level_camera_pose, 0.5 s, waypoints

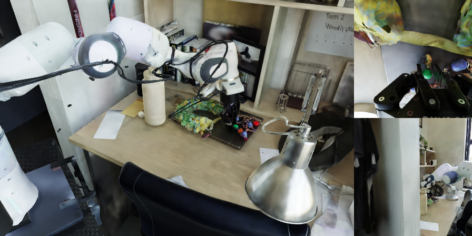R 231 646 858, 19 97 -15, 59 1 81, 30. Camera 683, 0 58 81, 100 0 0
R558662465519597485559501581030

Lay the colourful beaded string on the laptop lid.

R558661464519597485559501581051
